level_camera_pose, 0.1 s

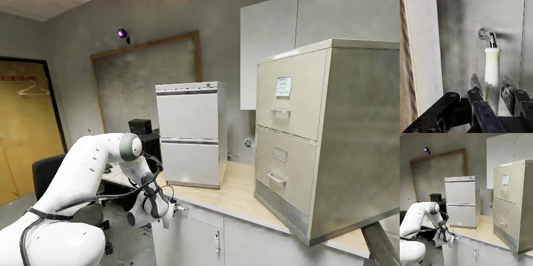R -179 721 997, 54 37 76, -22 93 -30, 33. Camera 639, -1 24 97, 100 5 0
R455680499554537576478593470033

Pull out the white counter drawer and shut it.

R453680496553536576479593470050
